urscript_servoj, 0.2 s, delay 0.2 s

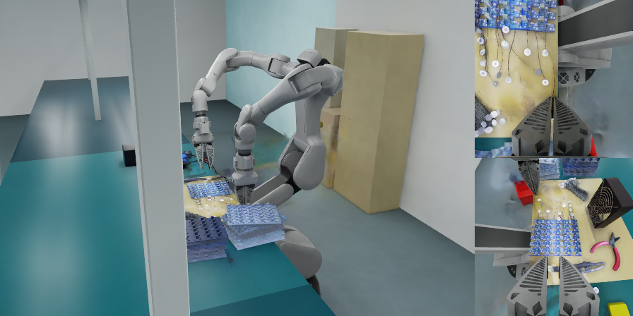R joints 23 -61 -128 -114 52 -31 37, 460 -123 82, 4 42 -91, 100 -9 0, 29. L joints -28 49 139 -123 -49 49 -29, 395 219 14, 0 0 -100, -100 3 0, 1. Camera 961 1687 809, -32 -88 -34, -94 34 0
servoj([0.4078, -1.0565, -2.2310, -1.9814, 0.9101, -0.5349, 0.6494]) # right
rq_move(194) # right
servoj([-0.4867, 0.8529, 2.4333, -2.1486, -0.8514, 0.8636, -0.5051]) # left
rq_move(253) # left

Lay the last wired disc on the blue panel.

rq_move(191) # right
servoj([-0.5159, 0.8488, 2.4050, -2.1745, -0.8944, 0.9014, -0.5113]) # left
